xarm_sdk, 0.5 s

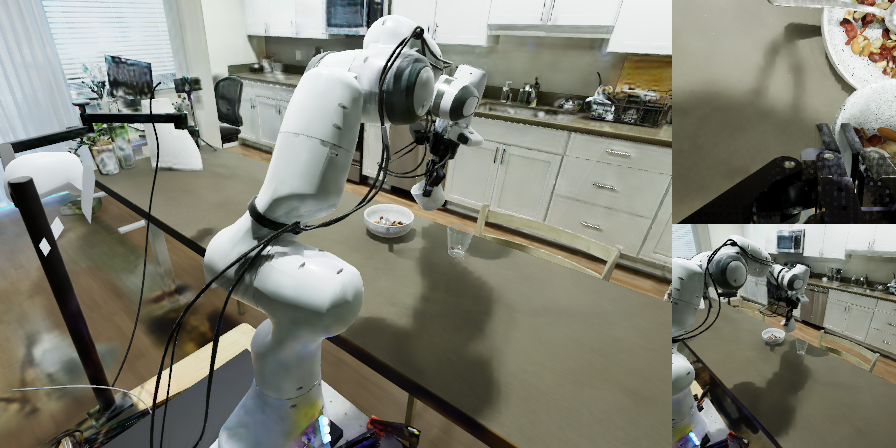R 659 133 193, -16 18 -97, 76 65 -1, 8. Camera -276 -360 640, 65 59 -48, 67 -74 0
arm.set_servo_cartesian([658.8, 132.8, 192.6, -179.7, -14.0, 130.3])
arm.set_gripper_position(81)

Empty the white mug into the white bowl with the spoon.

arm.set_servo_cartesian([671.5, 174.4, 154.8, -179.5, 12.0, 129.8])
arm.set_gripper_position(0)
